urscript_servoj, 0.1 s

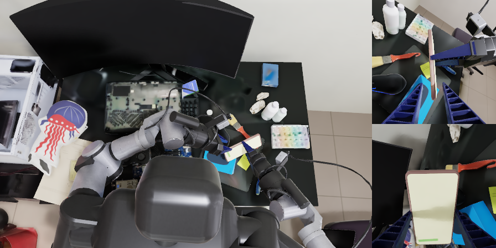R joints 38 -65 5 -130 -69 1 -34, 308 -263 162, 82 35 -45, -33 -35 -88, 76. L joints -50 18 -43 -103 60 66 79, 306 -188 204, 4 -78 -62, -86 -35 39, 37. Camera 37 -34 1210, 32 1 -95, 6 -100 1
servoj([0.6558, -1.1345, 0.0790, -2.2698, -1.2056, 0.0097, -0.5879]) # right
rq_move(66) # right
servoj([-0.8733, 0.3208, -0.7527, -1.8013, 1.0405, 1.1446, 1.3850]) # left
rq_move(163) # left

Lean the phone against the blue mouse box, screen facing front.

servoj([0.6464, -1.1067, 0.1330, -2.2560, -1.1298, -0.0668, -0.5410]) # right
rq_move(155) # right
servoj([-0.8725, 0.3199, -0.7526, -1.8006, 1.0406, 1.1450, 1.3856]) # left
rq_move(165) # left
